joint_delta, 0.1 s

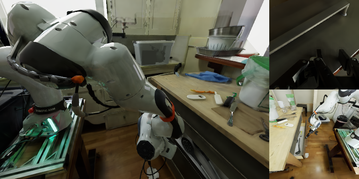R joints -56 65 32 -107 78 154 -109, 594 -123 -249, 61 54 -58, -7 77 64, 36. Camera 278 -541 317, 24 86 -44, 97 -25 2

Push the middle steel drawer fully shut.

R549576506625515503511499
